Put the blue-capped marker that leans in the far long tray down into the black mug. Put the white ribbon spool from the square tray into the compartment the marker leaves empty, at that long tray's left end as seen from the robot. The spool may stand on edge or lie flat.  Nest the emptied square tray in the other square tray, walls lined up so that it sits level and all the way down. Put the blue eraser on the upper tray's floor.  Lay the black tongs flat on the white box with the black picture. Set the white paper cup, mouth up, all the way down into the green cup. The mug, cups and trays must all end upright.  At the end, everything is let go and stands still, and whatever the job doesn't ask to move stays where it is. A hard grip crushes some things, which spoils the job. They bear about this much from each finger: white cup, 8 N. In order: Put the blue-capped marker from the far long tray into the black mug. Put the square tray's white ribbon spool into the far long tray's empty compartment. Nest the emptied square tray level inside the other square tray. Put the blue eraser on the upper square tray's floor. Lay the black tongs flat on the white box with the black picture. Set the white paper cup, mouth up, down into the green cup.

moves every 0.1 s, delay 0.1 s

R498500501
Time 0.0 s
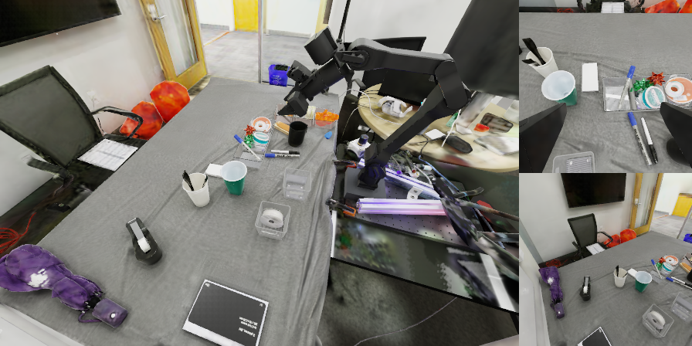C548 R515591407430569521529500596086

R494502503499501498500
R487505507498502496500
R481507511497504495500
R476512515496505493500
R471515518495505492500
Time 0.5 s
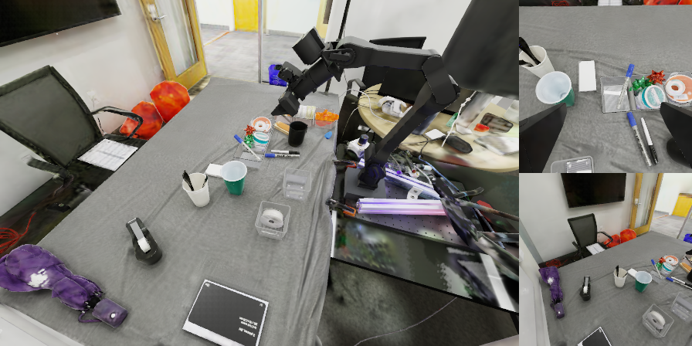C548 R509594410435573522532500595086

R468521520494506490500
R466527523494507490500
R466534524493507489500
R467539525494507489500
R470543526494508489500
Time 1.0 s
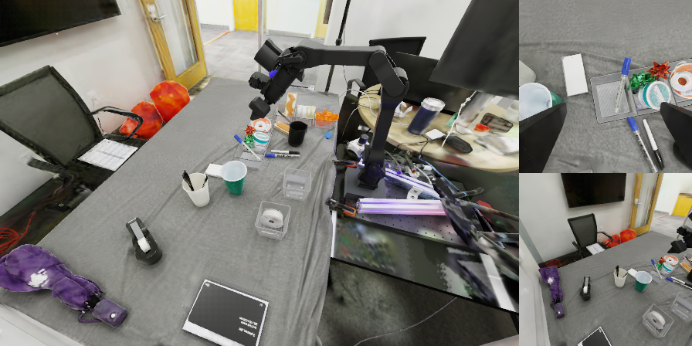C548 R493608421452586520543502590086

R473547524494508489500
R477550522494507489500
R481549521495507490500
R485547517496506491500
R490544514496506492500
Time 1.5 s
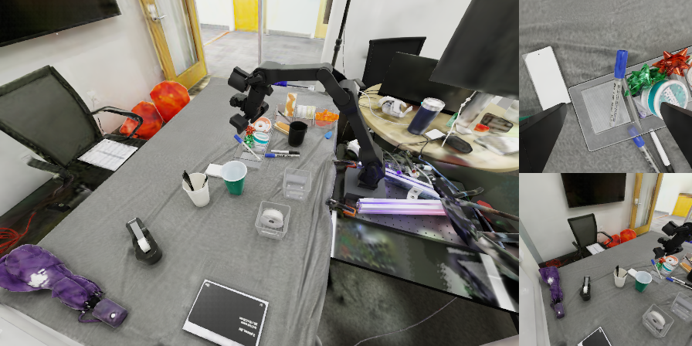C548 R481633432473595517554501584086

R493536511497505494500
R496527509498504495500
R497515504499502498500
R498505501
hold
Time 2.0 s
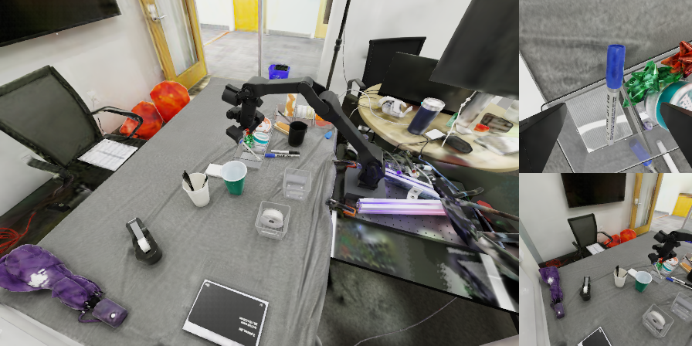C548 R479647436482597515560499580086

hold
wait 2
R500506501499499500460
R500511503500498500460
R499514503500498500460
R499516504500498500477
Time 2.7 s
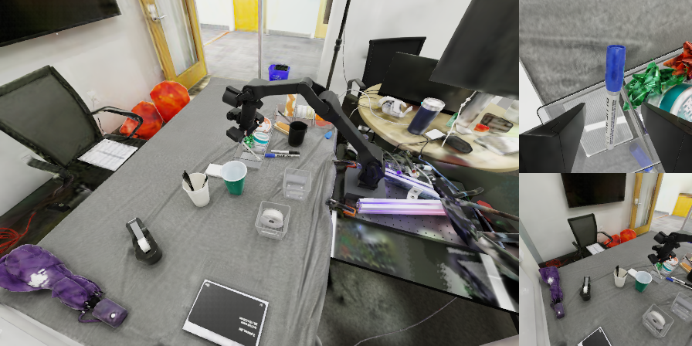C548 R479649437482597515559499581040

R499510503
R498509502
R497512502
R497514503
R498512502
